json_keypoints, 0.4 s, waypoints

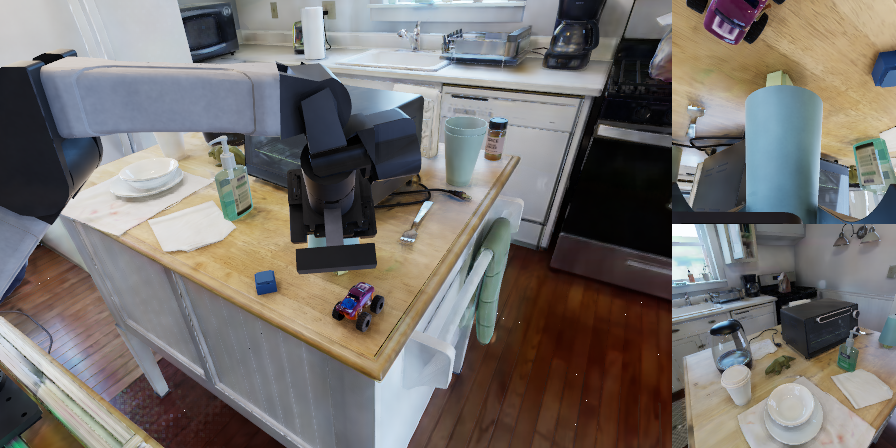R 433 -272 151, 53 35 -77, -56 83 -1, 59. Camera 7 -555 423, 70 46 -54, 52 -85 -5
{"arm": {"points": [369.4, -313.4, 243.2, 455.2, -304.3, 151.1, 411.3, -239.3, 150.0]}}

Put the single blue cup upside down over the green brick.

{"arm": {"points": [369.3, -315.4, 247.8, 450.7, -297.8, 156.4, 418.0, -247.4, 156.7]}}
